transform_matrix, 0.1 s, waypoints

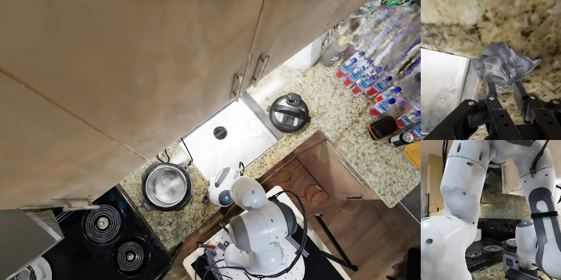R 341 -35 175, 23 7 -97, -21 98 3, 22. Camera 300 -9 1690, 17 -14 -98, -64 -77 0
matrix: -0.951 -0.211 0.226 0.341 -0.199 0.977 0.075 -0.035 -0.237 0.026 -0.971 0.175; gripper: 0.022

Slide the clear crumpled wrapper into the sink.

matrix: -0.921 -0.319 0.224 0.364 -0.311 0.948 0.069 -0.081 -0.234 -0.006 -0.972 0.170; gripper: 0.023
